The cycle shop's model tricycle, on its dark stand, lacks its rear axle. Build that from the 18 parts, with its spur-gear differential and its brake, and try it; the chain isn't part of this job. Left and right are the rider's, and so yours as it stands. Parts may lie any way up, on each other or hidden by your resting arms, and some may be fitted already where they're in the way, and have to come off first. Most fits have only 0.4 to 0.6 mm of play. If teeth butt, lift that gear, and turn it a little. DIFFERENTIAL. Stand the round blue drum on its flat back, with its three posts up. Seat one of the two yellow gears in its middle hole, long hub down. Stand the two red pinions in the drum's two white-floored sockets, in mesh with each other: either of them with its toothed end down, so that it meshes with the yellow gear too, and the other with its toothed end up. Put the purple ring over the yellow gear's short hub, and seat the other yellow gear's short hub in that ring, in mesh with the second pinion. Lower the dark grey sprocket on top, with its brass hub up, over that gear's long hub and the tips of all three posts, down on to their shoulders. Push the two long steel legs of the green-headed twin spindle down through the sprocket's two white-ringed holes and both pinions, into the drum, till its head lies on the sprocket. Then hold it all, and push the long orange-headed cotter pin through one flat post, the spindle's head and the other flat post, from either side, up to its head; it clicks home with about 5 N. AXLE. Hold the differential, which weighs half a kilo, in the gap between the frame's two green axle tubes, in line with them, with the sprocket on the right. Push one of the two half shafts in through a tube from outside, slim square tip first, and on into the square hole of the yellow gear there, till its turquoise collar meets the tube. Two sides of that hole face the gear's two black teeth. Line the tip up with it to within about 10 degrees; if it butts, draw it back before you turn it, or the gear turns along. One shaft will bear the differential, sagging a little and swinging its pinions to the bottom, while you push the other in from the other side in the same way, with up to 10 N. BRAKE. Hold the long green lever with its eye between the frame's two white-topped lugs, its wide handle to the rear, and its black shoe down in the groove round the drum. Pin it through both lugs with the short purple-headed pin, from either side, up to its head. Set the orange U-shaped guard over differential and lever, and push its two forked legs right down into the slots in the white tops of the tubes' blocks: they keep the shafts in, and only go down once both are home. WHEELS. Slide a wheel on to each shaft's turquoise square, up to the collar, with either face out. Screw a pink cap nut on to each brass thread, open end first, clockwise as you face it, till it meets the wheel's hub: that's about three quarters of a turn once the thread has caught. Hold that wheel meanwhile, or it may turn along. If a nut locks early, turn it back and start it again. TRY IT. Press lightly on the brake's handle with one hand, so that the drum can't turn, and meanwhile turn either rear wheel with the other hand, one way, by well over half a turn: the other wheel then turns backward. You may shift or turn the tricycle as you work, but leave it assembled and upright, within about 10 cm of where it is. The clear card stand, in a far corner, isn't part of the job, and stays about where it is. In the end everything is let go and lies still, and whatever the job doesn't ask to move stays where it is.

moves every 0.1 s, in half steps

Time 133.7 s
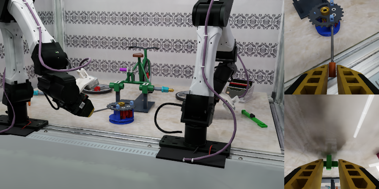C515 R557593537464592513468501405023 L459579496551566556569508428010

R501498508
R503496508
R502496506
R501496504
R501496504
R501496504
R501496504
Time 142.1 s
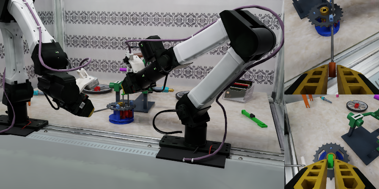C515 R487567521442553561572499569008 L459579496551566556569508428010

R500506500
R499504498
R499504498
hold
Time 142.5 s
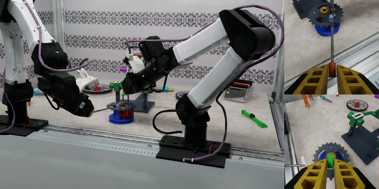C515 R487568521442553561572499569008 L459579496551566556569508428010

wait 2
R500506500500500500509
R500510500
R501514502
R501516504
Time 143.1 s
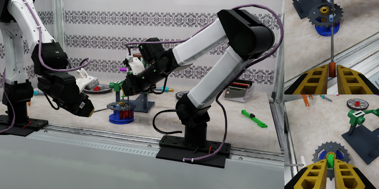C515 R487569521442554561572499569008 L459579496551566556569508428010

R501516504
R501516502
R501514502
R501514502
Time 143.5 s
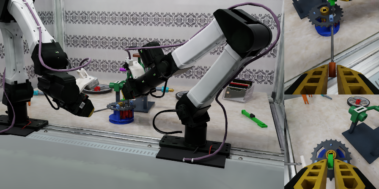C515 R487572521442554561572499569008 L459579496551566556569508428010

R499514503
R499514503501500502500
R499514503
R499512503
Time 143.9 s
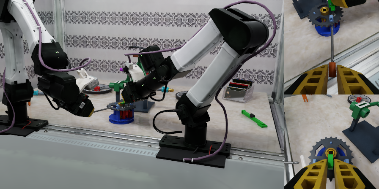C515 R487575521442554561572499569008 L459579496551566556569508428010

R499512503
R499514503
R501514502
R501514502
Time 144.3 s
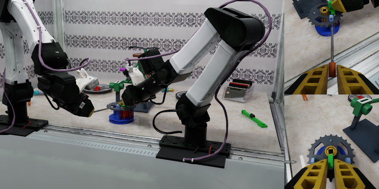C515 R487578521442554561572499569008 L459579496551566556569508428010

R502514499
R502510499
R502506499
R502506499
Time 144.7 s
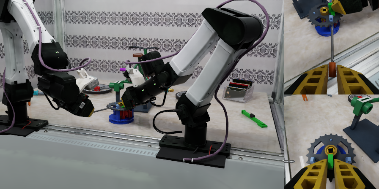C515 R487579521441552562572499569008 L459579496551566556569508428010

R502506499
R502506499
R502506499
R504506499
R504506499
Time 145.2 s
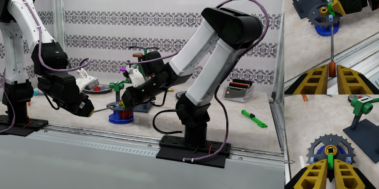C515 R487579521441552562572499569008 L459579496551566556569508428010

R504506499
R504506499
R504504499
R504504499
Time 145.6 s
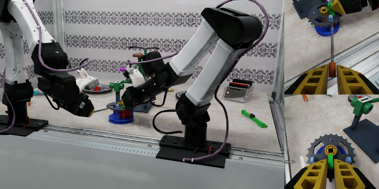C515 R487579521441552561572500569008 L459579496551566556569508428010

R504504499
R504504499
R502504499
R504504499
R502504499
R502504499
R502504499
R502504499
R502504499
R501504497
R501504497
R501504497
R501504497
R502510495494500496500
R502516495494500496500
R504522492494498494500
R506526492493498492500
R506528492493500492500
R506530492493500492500
R506528492493500492500
R506528492493500492500
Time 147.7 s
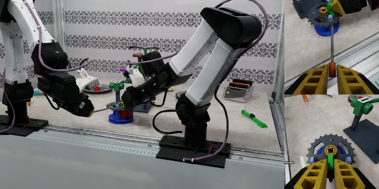C515 R487579521441552562572500570008 L459579496551566556569508428010

R507528489491500493500
R507528491491500493500
R507528491493500492500
R507528489493500492500
R507528489493498492500
R507528491493500492500
R511534488490500489500
R512540485487500486500
R516544484484500484500
R514544485485500486500
R512546485487500486500
R512548485487500486500
R514550485487500486500
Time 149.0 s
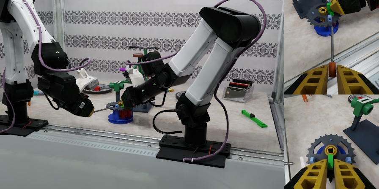C515 R486579522441552562572500569008 L459579496551566556569508428010

R515552482485500486500
R517556481484500484500
R518556479484500484500
R518556479484500484500
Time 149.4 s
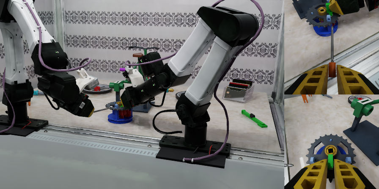C515 R486579522440551562572500569008 L459579496551566556569508428010

R520556478483500482500
R519556476483500482500
R519556476483500482500
R520556478483500482500
R522556478483500482500
R522556478483500482500
R519556476483500482500
R518552479484500484500
R518548479485500486500
R517544481487500486500
R515540482487500487500
R514536485488500489500
R514532487488500489500
R513530489490500489500
R513528489490500491500
R512524492490500491500
R510520492491500493500
R509516495494500494500
R507510495494502494500
R508508497496502495500
R506504498
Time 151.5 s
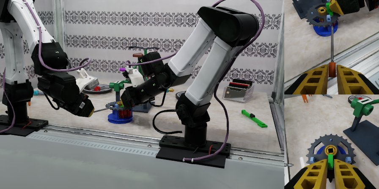C515 R486579522440551562572500570008 L459579496551566556569508428010

R504502501
R503500501497500497500
R503498501
R503498501494502496500
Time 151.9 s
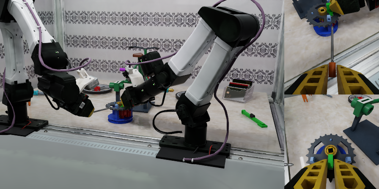C515 R486579522441552561572500569008 L459579496551566556569508428010

R501494502494502496500
R500494500494500496500
R500494500
R500494500
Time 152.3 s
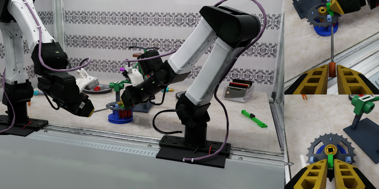C515 R486579522442555560572500569008 L459579496551566556569508428010

R498494501
R499494503
R499494503
R499494503
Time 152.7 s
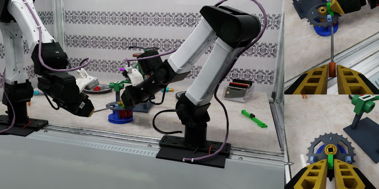C515 R486579522442556560572500569008 L459579496551566556569508428010

R499494503
R499494503
R499494503
R499494503
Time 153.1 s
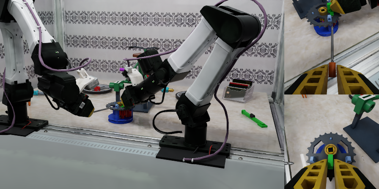C515 R487579521443556560572500569008 L459579496551566556569508428010

R499494503
R499494503
R497494503
R497494503
R497494503
R497494503
R497494503
R497494503
R497494503
R497494503
R497494503
R499494503
R499494503
R497494503
R497494503
R499496503
R497496503
R506514494497500497490 L503502503
R512530485491500493492 L506502506
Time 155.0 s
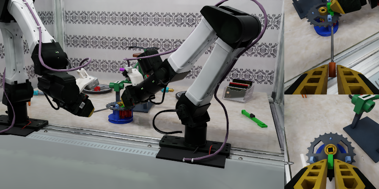C515 R487579521443556560572500569008 L459579496551566556569508428010

R517542481487500487492 L507502508
R521552476485500486492 L508502510
R524560473481500483492 L508504510
R526562472480500484492 L505504507
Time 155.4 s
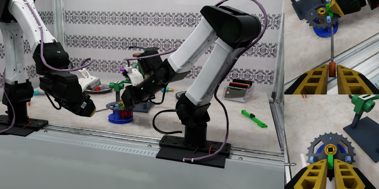C515 R487579521443556560572500569008 L461580496551566556569508428010

R526562472481500483492 L504504511
R526562472481500483492 L504506518502500499490
R526562472481500483492 L505506520
R526562470481500483492 L503506522
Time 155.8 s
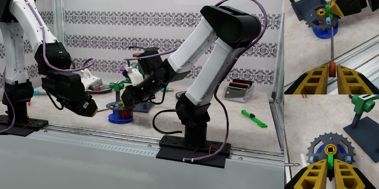C515 R487579521443556559572500569008 L462580498550566556569508428010

R526562472481500483492 L502506525
R526562470481500483492 L502506525
R524560473481500483492 L500506519
R524558473482500485492 L499504511
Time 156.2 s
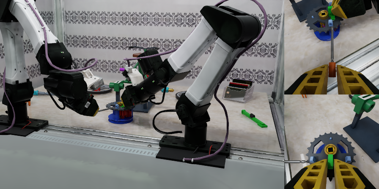C515 R487579521443556559572500569008 L463580500550566556569508428010

R524558473482500485492 L499504509
R524556473482500485492 L497504510
R524556473482500485492 L495504510
R524556473482500485492 L495504510
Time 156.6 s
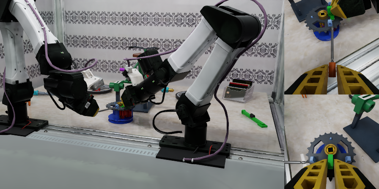C515 R487579521443556559572500569008 L463581500551566556569508428010

R524556473482500485492 L496502508
R524556473482500485492 L499500504
R524556473482500485492
R524558473481500483492
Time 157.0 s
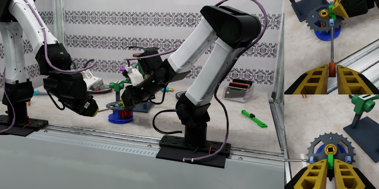C515 R487579521443556559572500569008 L462581501551566556569508428010

R524558473481500483492
R526556472482500485492
R524556473482500485492 L501498502501500497490
R524556473482500485492 L501496502499500496490
R526560472481500483492 L501496502
R524558473481500483492 L503496501
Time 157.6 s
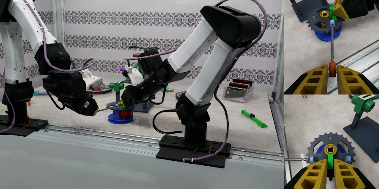C515 R487579521442556559572500569008 L462580501552565555569507428010

R524558473481500483492 L505498502
R524556473482500485492 L503502503
R524556473482500485492 L503502503
R524556473482500485492 L503502501
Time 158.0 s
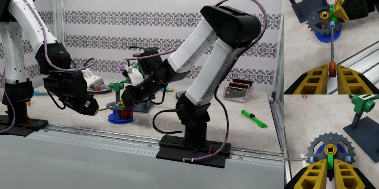C515 R487579521442556559572500569008 L463580502552565555569506428010

R524556473481500483492 L505500502
R524556473481500483492 L505500502
R524556473482500485492 L505500502
R525556474484500484492 L504500501
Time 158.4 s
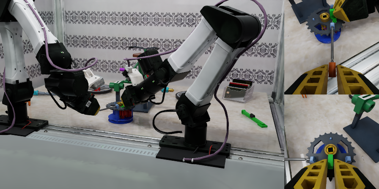C515 R487579521442556559572500569008 L463580502552565556569507428010

R525556474484500484492 L505500502
R524556473481500483492 L505500502
R524556473482500485492 L506500504
R524556473482500485492 L505498502
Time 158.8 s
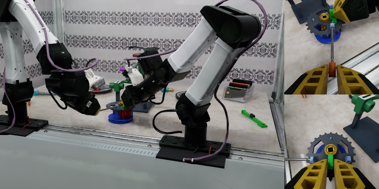C515 R487579521442556559572500569008 L464581503552565556569507428010

R524556473482500485492 L505498502
R524556473482500485492 L506498504
R524556473482500485492 L506498504
R526558472481500483492 L506498504
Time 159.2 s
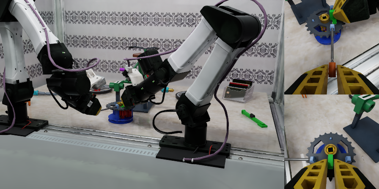C515 R487579521442556559572500569008 L464581503552565555569507428010

R524558473481500483492 L505498502
R524558473481500483492 L503498501
R524556473482500485492
R524556473482500485492
R524556473482500485492
R524558473481500483492
R524556473482500485492
R524556473482500485492
R524556473484500484492
R524556473481500483492 L505498502501500497509
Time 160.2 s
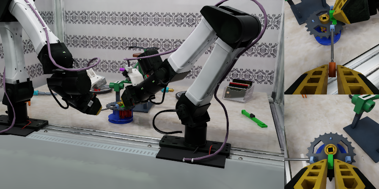C515 R487579521442556559572500569008 L465581503552565555569507428010

R524558473481500483492 L510500505
R524558473482500485492 L513500508
R524556473482500485492 L514502510
R524556473482500485492 L515502512503500497500
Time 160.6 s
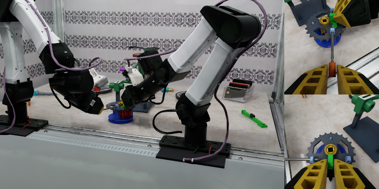C515 R487579521442556559572500569008 L466580505552565556569506428010

R524556473482500485492 L513500513504500494500
R525554474484500484492 L510500509
R523552475484500484492 L508500504508502493500
R523552475484500484492 L504498501513502489500
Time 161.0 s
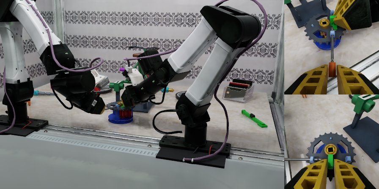C515 R487579521442556559572500569008 L468581506553563556570505428010

R523552475485500486492 L504498501516502484500
R523552475485500486492 L503496503519502483500
R523552475485500486492 L503496503523500481500
R523552475485500486492 L505494502525500481500
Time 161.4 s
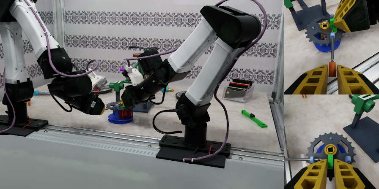C515 R487579521442556559572500569008 L468581506558557558569504428011

R523552475485500486492 L505496502526500478500
R523552475485500486492 L505496502524500479500
R523552475485500486492 L503498503524500479500
R523552475484500484492 L501500504523500481500
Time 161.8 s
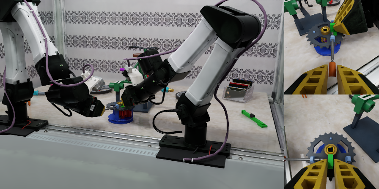C515 R487579521442556559572500569008 L468581507563547562569504428011

R523552475484500484492 L501500502519500487500
R523552475485500486492 L500498500516500492500
R523552475485500486492 L500496500513500495500
R523552475485500486492 L498500501512500498500
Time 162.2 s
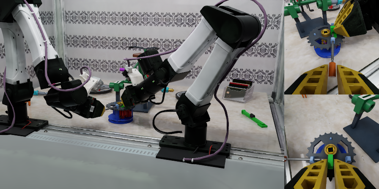C515 R487579521442556559572500569008 L468581507564542564569503428011

R523552475485500486492 L498500501510500499500
R523552475485500486492 L497502499510500499500
R523552475485500486492 L497502499508500499500
R523552475485500486492
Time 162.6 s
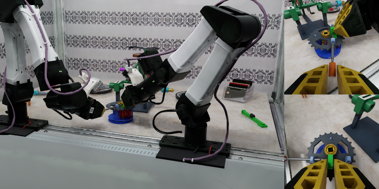C515 R487579521442556559572500569008 L468581507565539565569506428011

R523552475485500486492
R523552475485500486492
R523552475485500486492
R523552475485500486492
R523552475484500484492 L504500499496496501500
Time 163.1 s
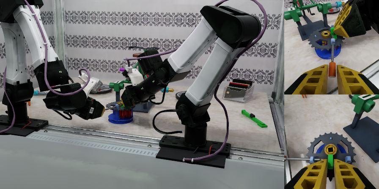C515 R487579521442556559572500569008 L468580507565538566569506428011

R523552475484500484492 L506498500494494502500
R523552475485500486492 L509498501495494504500
R523552475485500486492 L508498504495496504500
R523552475485500486492 L508500504495498504500
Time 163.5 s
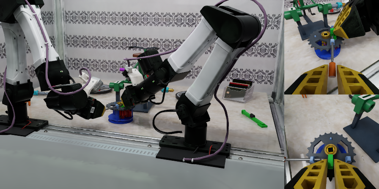C515 R487579521442556559572500569008 L469580507564538566570505429011

R523552475485500486492 L510502505495498504500
R523552475485500486492 L511502507
R523552475485500486492 L513500506
R523552475484500484492 L513502506
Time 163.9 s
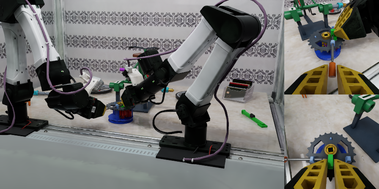C515 R487579521442556559572500569008 L469580507564538567571504430011

R523552475485500486492 L513502506498500505500
R523552475485500486492 L513500508
R523552475485500486492 L512500511
R523552475484500484492 L512500511
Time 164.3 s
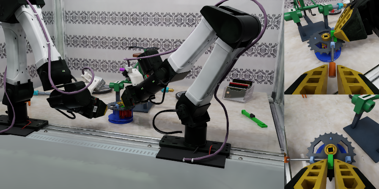C515 R487579521442556559572500569008 L470580508564538567571505430011

R523552475484500484492 L512502511
R522552473485500486492 L510502511
R522552473485500486492 L511502513
R522552473485500486492 L508502510
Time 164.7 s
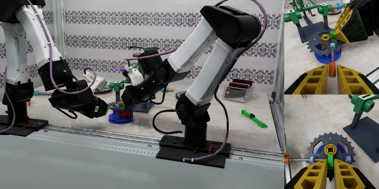C515 R487579522443556560572500569008 L471580509563538568571506430011

R522552473485500486492 L505502509
R522552473485498486492 L505502507
R522552473485498486492 L504502505
R522552473485500486492 L502502506
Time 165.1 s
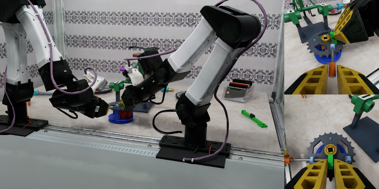C515 R487579522443556560572500569008 L471580509563538568571506430011

R522552473484500484492 L502502506
R522552473485500486492 L502502506
R522552473485500486492 L501502504
R522552473485498486492
